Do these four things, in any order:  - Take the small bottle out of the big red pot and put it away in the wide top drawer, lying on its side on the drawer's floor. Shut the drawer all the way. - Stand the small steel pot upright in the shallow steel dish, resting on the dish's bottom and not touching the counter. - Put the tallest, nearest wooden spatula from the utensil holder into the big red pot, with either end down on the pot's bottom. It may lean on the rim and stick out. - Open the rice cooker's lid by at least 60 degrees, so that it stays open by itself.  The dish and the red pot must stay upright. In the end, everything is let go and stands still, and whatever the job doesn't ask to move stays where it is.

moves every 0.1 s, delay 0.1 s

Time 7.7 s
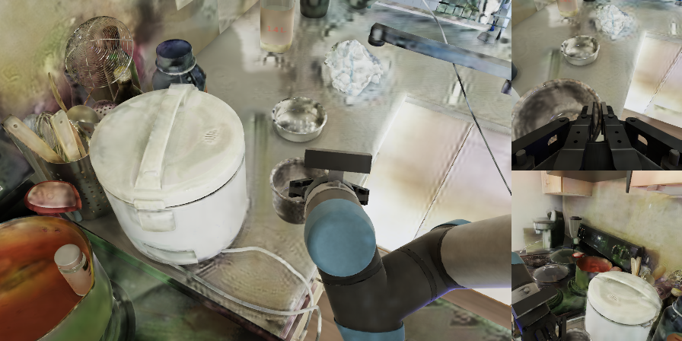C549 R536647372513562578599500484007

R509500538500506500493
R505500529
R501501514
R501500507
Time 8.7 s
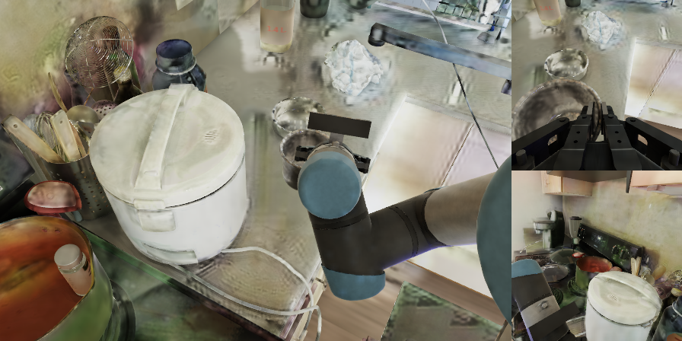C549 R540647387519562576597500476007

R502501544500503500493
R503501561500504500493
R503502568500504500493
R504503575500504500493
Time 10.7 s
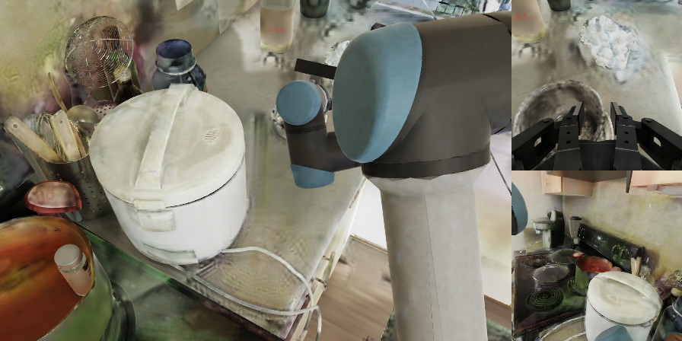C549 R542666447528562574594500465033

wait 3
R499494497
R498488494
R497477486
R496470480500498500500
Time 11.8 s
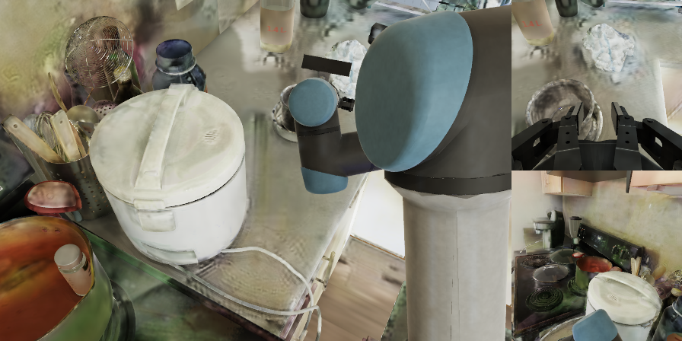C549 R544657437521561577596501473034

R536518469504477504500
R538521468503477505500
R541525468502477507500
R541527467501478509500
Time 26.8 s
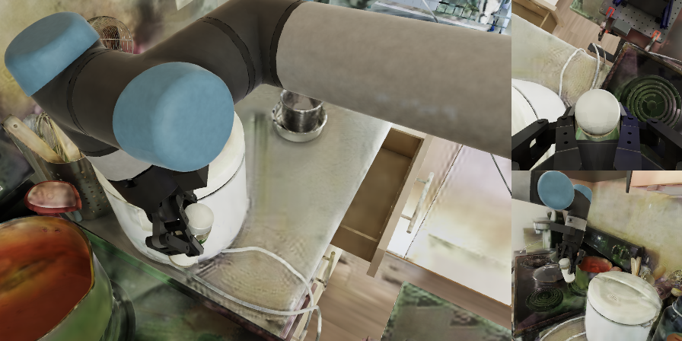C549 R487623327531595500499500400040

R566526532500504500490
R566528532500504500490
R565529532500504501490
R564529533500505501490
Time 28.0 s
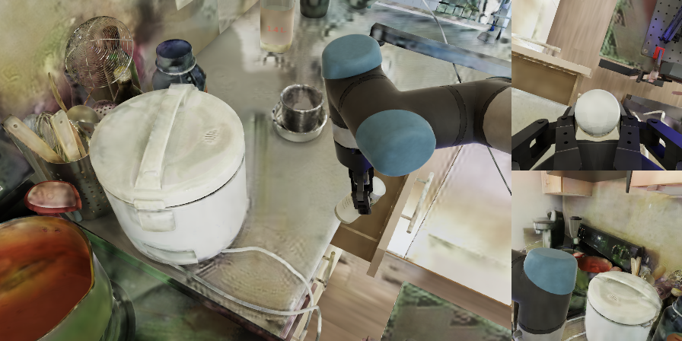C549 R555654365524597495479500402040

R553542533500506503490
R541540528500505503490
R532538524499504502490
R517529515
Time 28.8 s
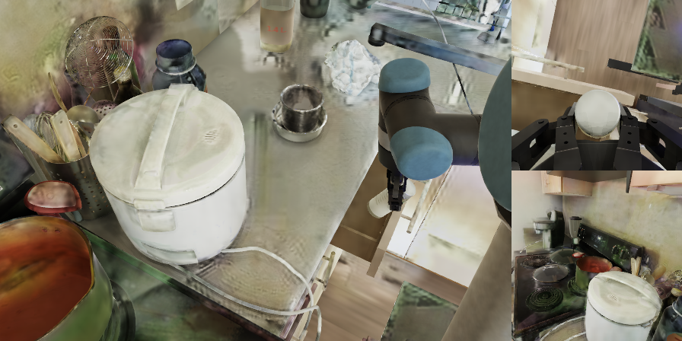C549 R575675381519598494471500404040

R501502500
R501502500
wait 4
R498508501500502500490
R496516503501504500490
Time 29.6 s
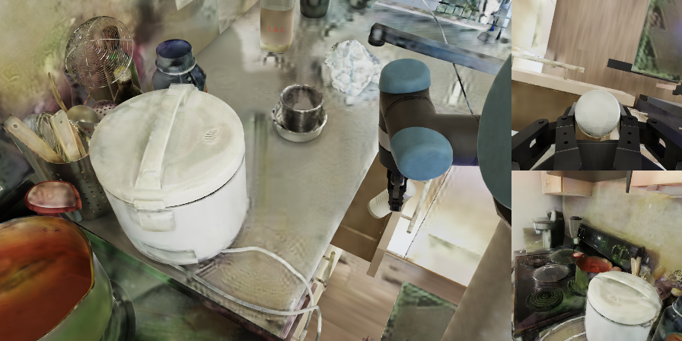C549 R576676381519598494471500404040

R495526507500507500490
R495530510500509500490
R495532513500510500490
R495530515500510500490
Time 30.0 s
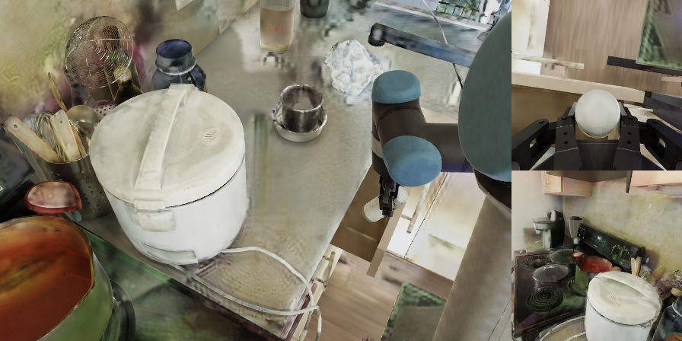C549 R574685384518598493463500407040

R495529518501508502490
R494528519501507503490
R494525517504504508490
R494521515507503511490
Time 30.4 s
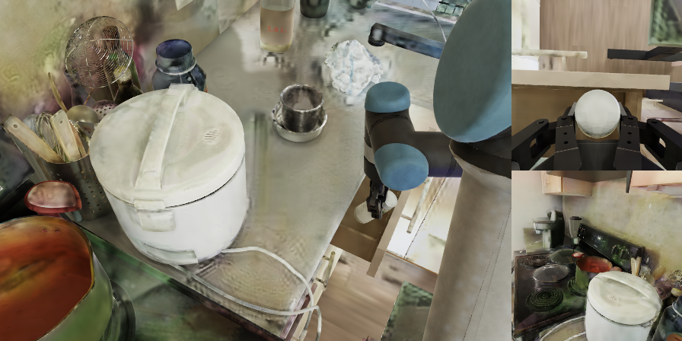C549 R572695390514599492454500411040

R495516512509501515490
R496514510509501515490
R496512508508500515490
R496512507508500515490
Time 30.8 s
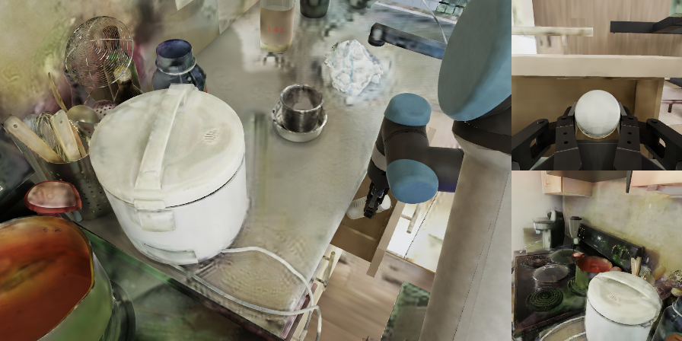C549 R571701394497600502452500412040

R496512506508500515490
R496512506508500515490
R495513506508500515490
R495513507508500515490
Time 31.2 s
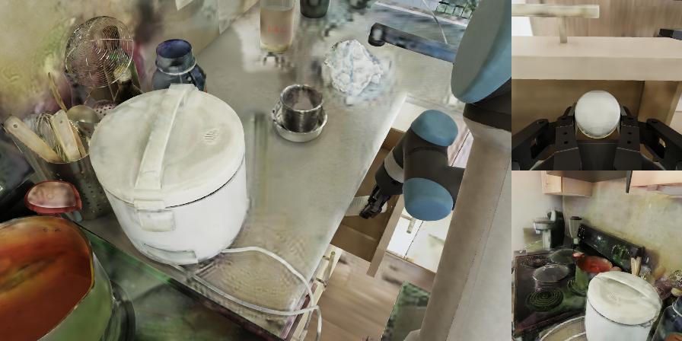C549 R569706397478597512452500412040

R493516507508500514490
R491518508507500512490
R489517507504500507490
R490513506501500503490
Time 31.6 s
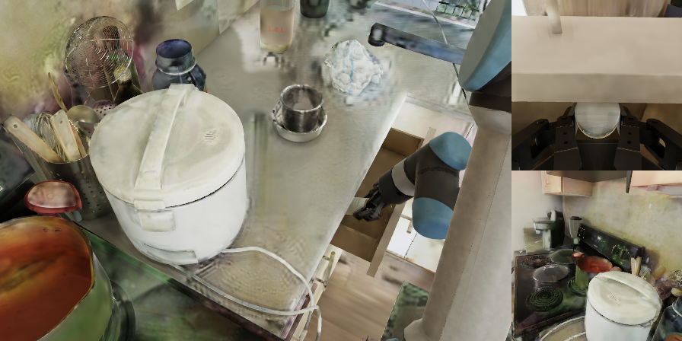C549 R566711400462590521452500412040

R492509505
R494507504
R496505502500500500514
R498502500500500500514
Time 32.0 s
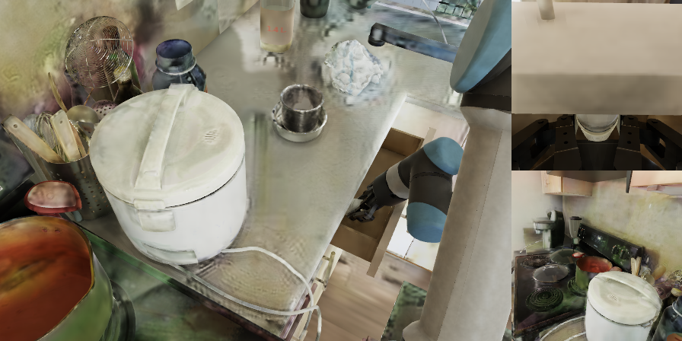C549 R564714402461589522452500412040

R499501499500500500514
R499501498499500500509
hold
hold
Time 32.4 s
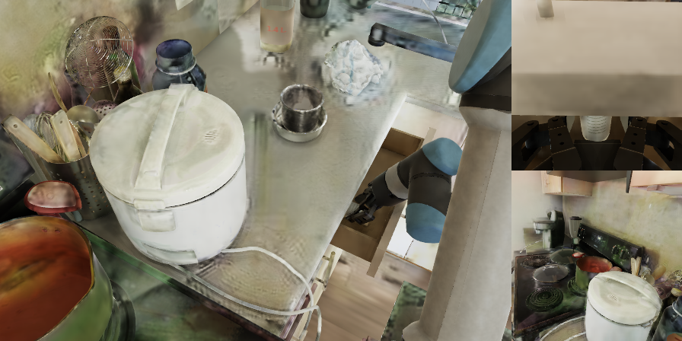C549 R564715402461589522452500412054

hold
hold
R503494499
R506489497
R512477493
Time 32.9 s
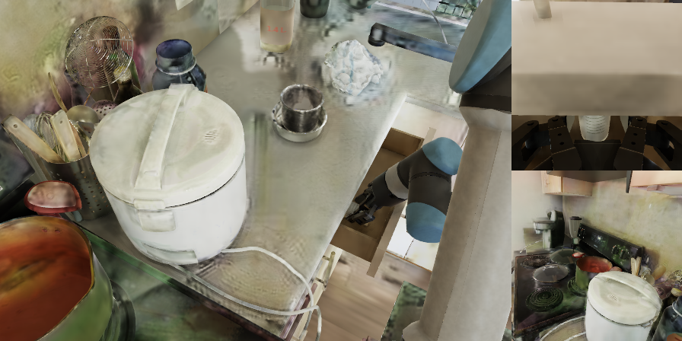C549 R564714402461589521452500412054

R516470491
R524459487
R528453485
R537455482502500502500
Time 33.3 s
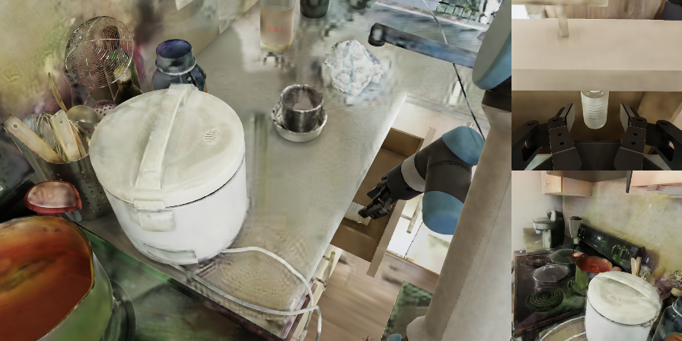C549 R570703398461589521452500412054

R543461481502500503500
R550481479503500506500
R553494479504500507500
R552518483505500507500
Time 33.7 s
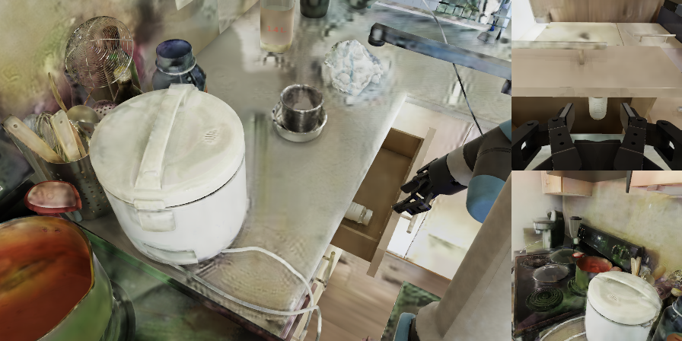C549 R586691391456587523452499412054

R549531487504500506500
R538546493503500505500
R530550497502500504500
R512545504
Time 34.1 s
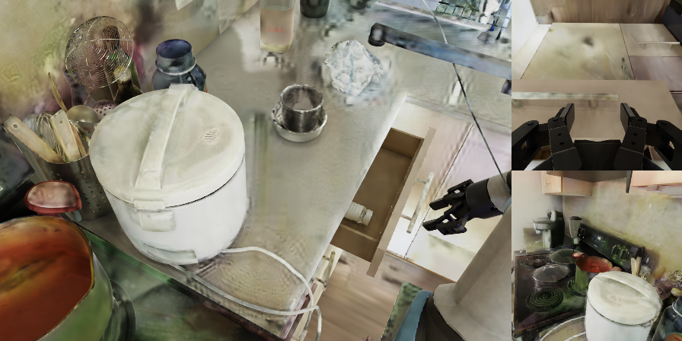C549 R603703388450582527452500412054

R500538508501500502500
R485523513
R479515515
R475504516
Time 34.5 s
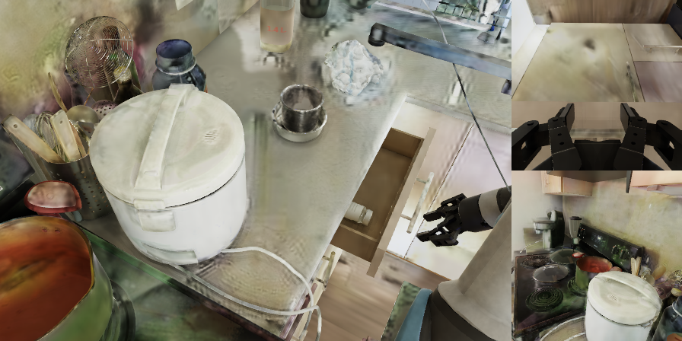C549 R602715390448581528452500412054

R476502515
R500500500
R500500500
R512500492
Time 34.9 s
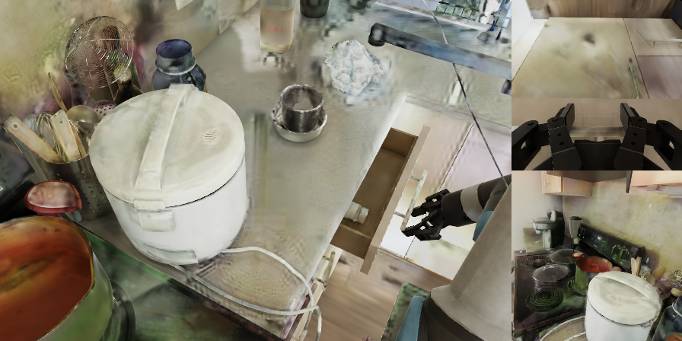C549 R597716393448581528452500412054

hold
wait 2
R497499503
R493499505
R490499507
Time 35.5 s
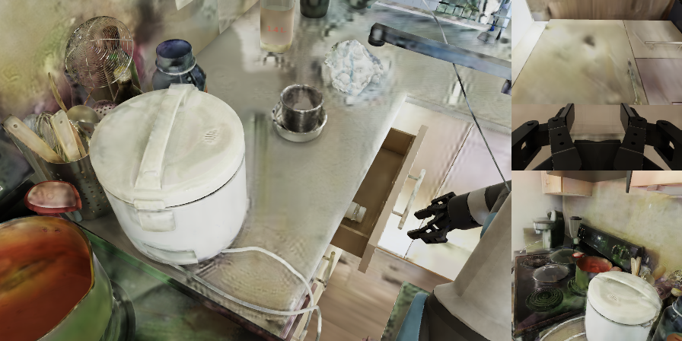C549 R598716392448581528452500412054

R490500507
R490500507
R490501507
R489501507
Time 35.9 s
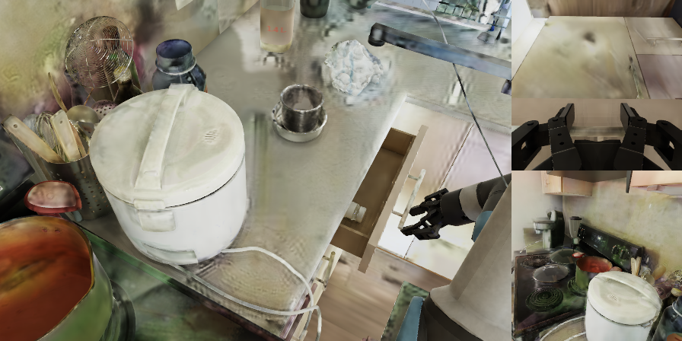C549 R595716395448581528452500412054

R488501507
R484500510
R479500513
R472501517
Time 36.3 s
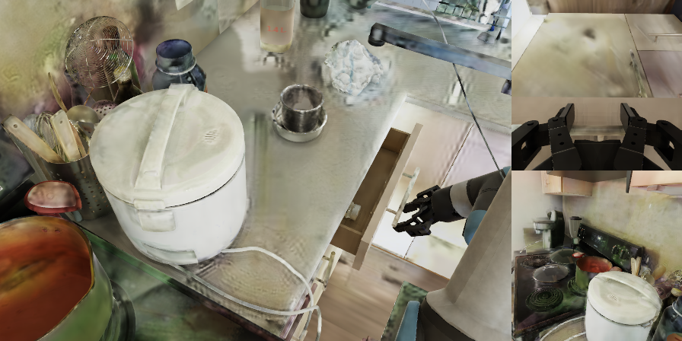C549 R591716397448581528452500412054

R467501520
R464500522
R464500522
R468500520
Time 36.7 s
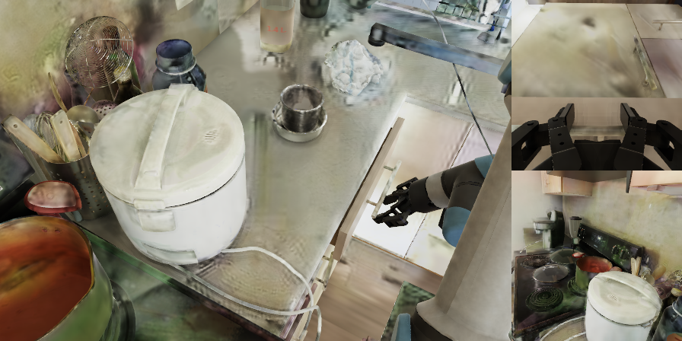C549 R578716404448581528452500412054

R472500518
R479500513
R484500510
R490500507
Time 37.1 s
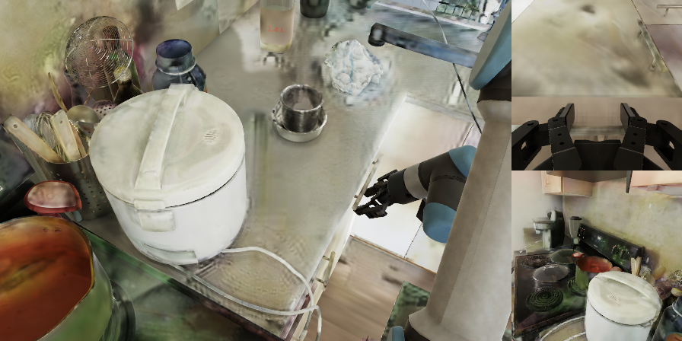C549 R569716409448581528452500412054

R492501506
R496501504
R498501502
R500500500
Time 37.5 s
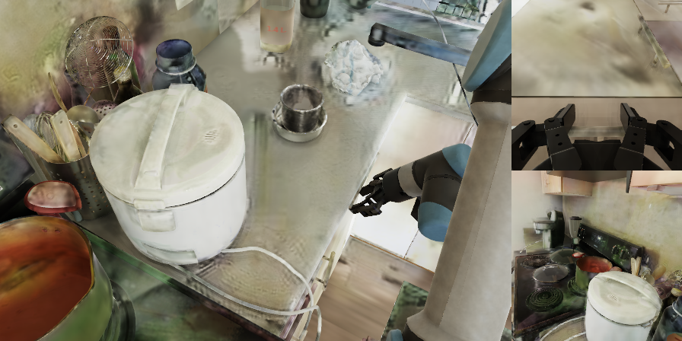C549 R567716410448581528452499412054

R500500500
R506500495
R505499497
R503499499
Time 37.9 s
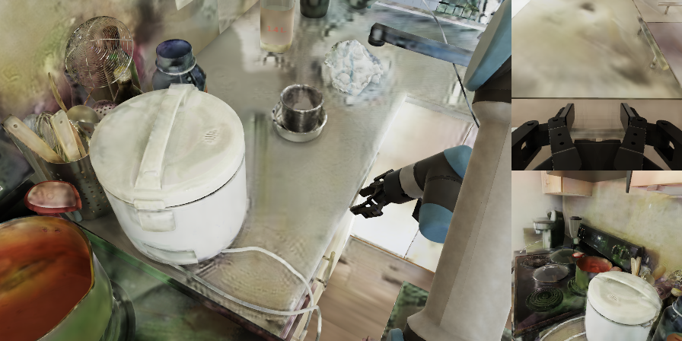C549 R568717409448581528452500412054

hold
hold
R506496496
R512492491
R516481481503497498500
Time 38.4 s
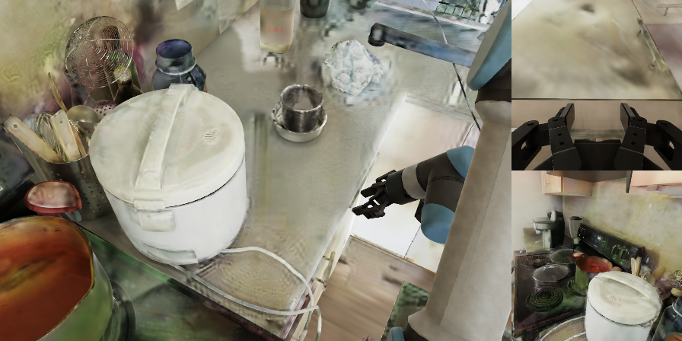C549 R569716408448581528452500412054

R515473474505495497500
R509457464510490494500
R502448459512488492500
R491440457516484490500
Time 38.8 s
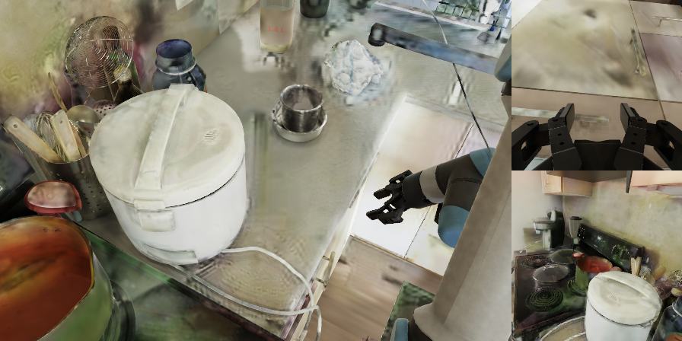C549 R574705398450581530460509409054

R485440459516482489500
R477439462518478488500
R472439465519476487500
R464441470521474487500
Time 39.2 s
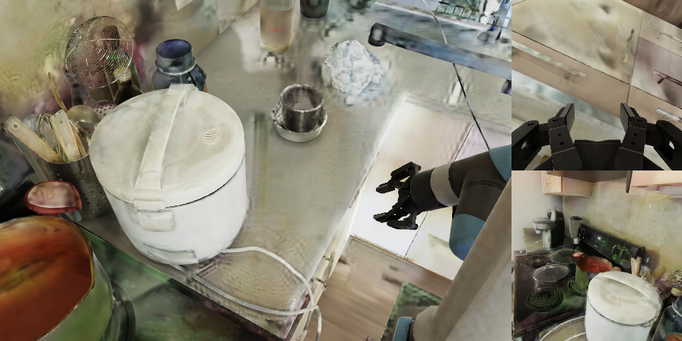C549 R568682383452580536485533407054

R460442472521473487500
R454444476522470486500
R452444478523469485500
R448447482525467484500
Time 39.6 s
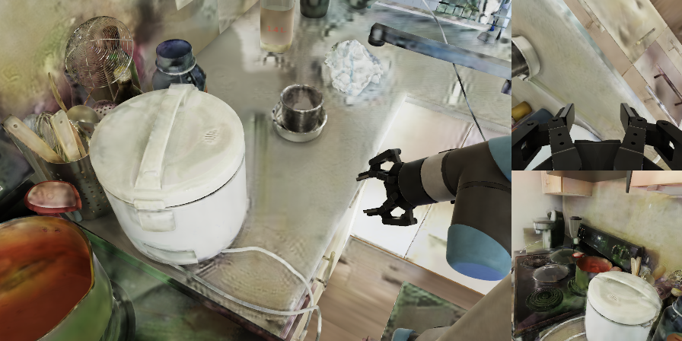C549 R553661374452577541524557421054

R447448483525467484500
R445449485527466483500
R444449486527466483500
R442451488529466482500
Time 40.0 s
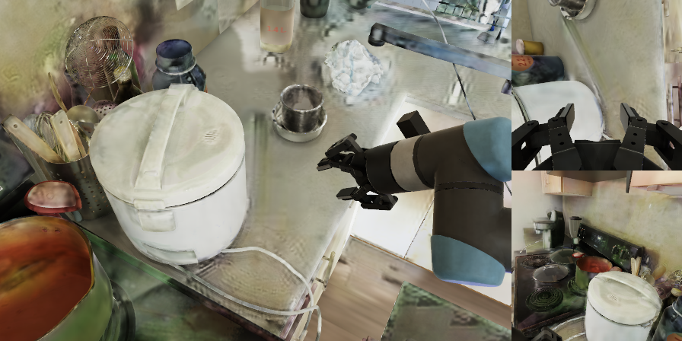C549 R534642367449573545563568461054

R441452489529466482500
R438455490530468482500
R437458491529470483500
R433462493528473484500
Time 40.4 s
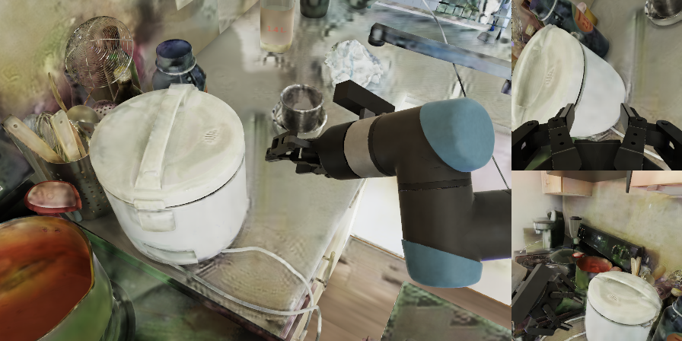C549 R512625362444567549581556517054

R432465494527475486500
R429469496525478488500
R429473497523480490500
R426478500521484492500
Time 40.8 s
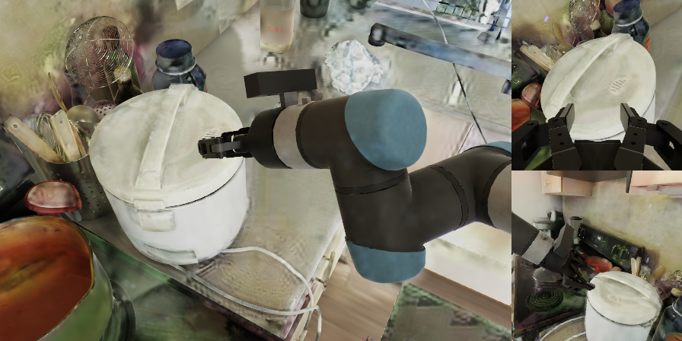C549 R487612360439559552577530557054

R426482502519486494500
R425489506517489495500
R426494509515490496500
R436503513511494498500
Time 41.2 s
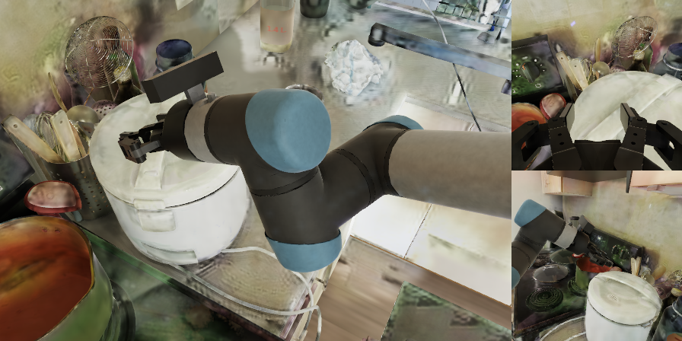C549 R460606360434551554567509574054

R446508515508496499500
R465511514504498499500
R476511512
R490506507
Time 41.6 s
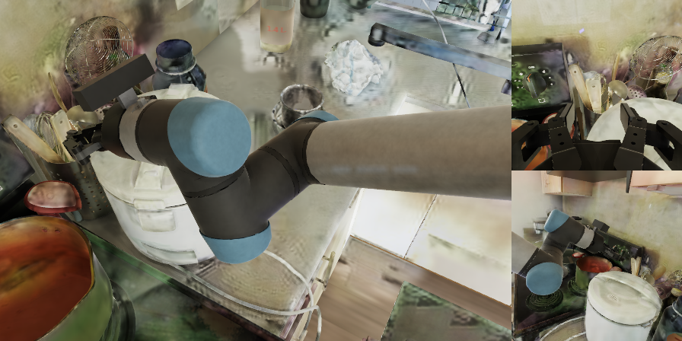C549 R442609365431547555563501578054

R495503503
hold
hold
R494504503
R488508507
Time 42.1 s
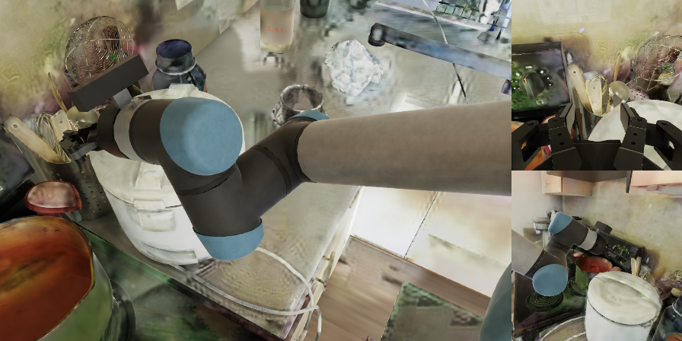C549 R440610366431547555563500578054

R479514514
R475518518
R472520520
R472520520
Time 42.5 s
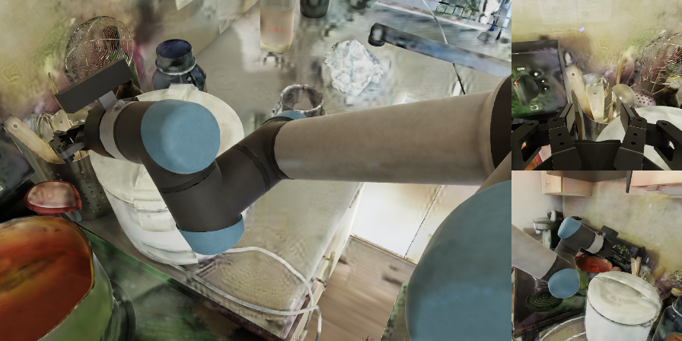C549 R433615371431547555563500578054

R475517518
R479515516
R486511512
R489509509
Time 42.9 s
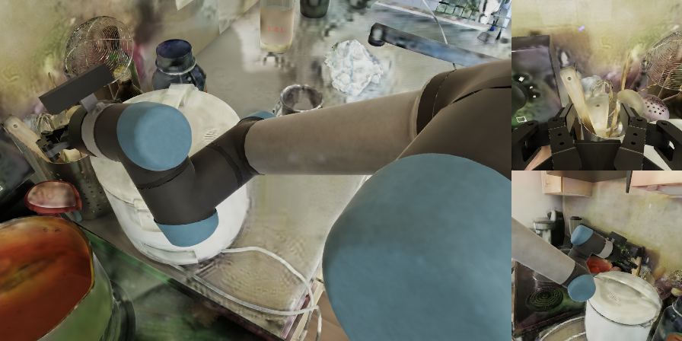C549 R424621377431547555563500578054

R494505505500500500460
R497503502500500500460
R499501501500500500460
R499501500500500500463
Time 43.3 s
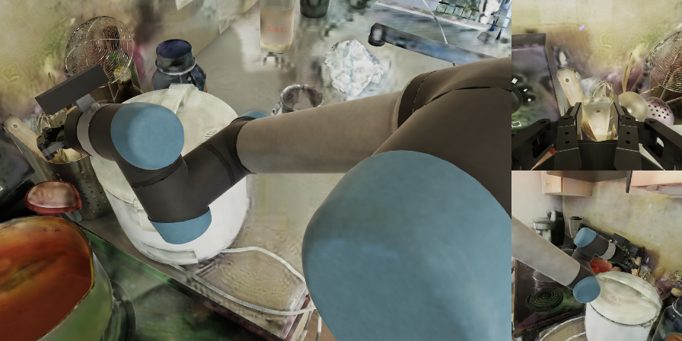C549 R422622379431547555563500578031

R499501500500500500476
R500501500500500500475
R500501500500500500475
hold
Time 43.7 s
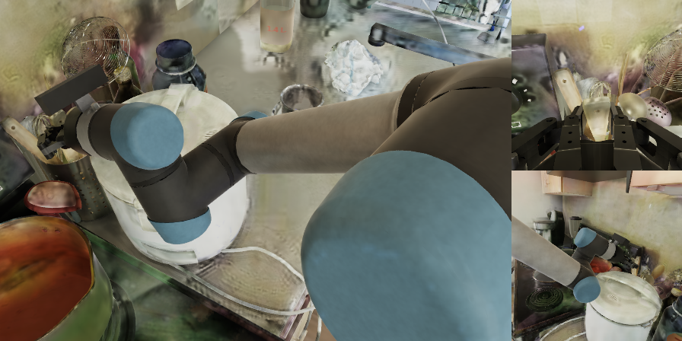C549 R422622379431547555563500578025

R501495499
R503488498501500501490
R506474496
R508464494502500502490
R512448490503500503490
R516439488504500504490
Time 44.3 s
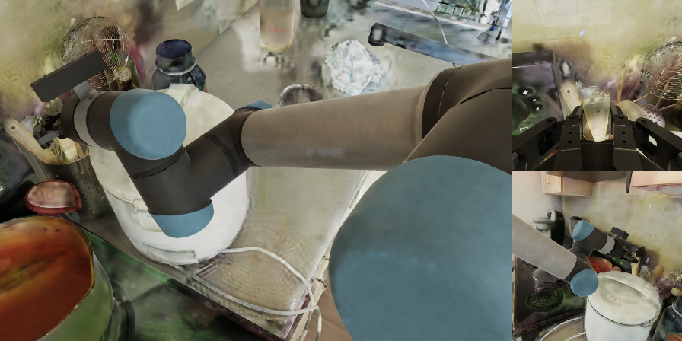C549 R424613377431545556563500578025

R520430485504500505490
R522428485504500505490
R524428482504500505490
R525429481504500504490
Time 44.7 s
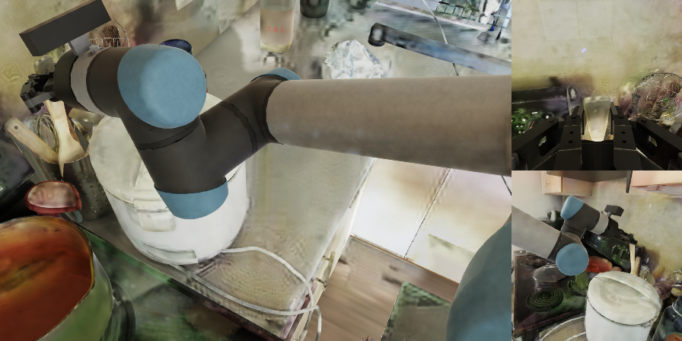C549 R430589372428538558563500578024

R522439474504499504490
R518448468504499505490
R510466452504496506490
R504476440505494507490
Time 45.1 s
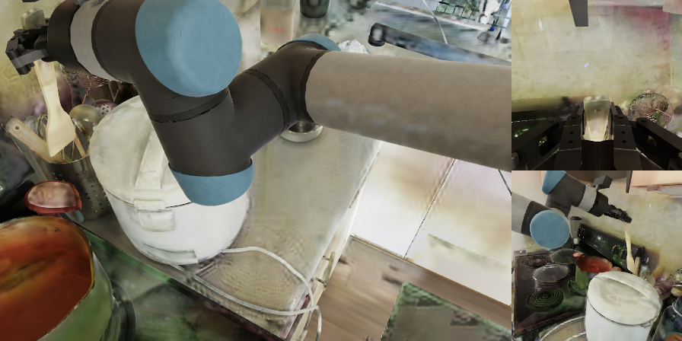C549 R437570364426533558562500579024

R500490429505492507490
R499496426505491507490
R500507425505490507490
R502512427505488507490
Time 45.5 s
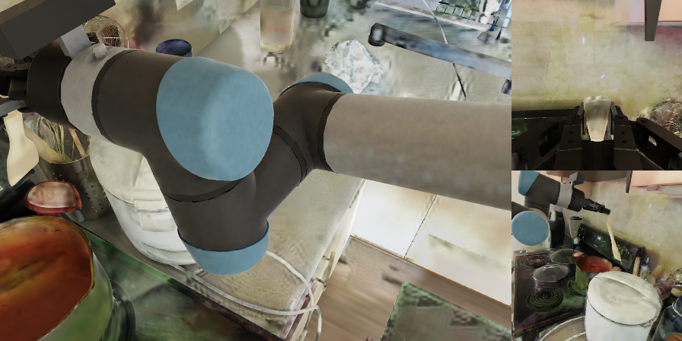C549 R438565337417521552553500585024

R503519440504489507490
R504523451503491506490
R502522470502494504490
R502519481501496502490
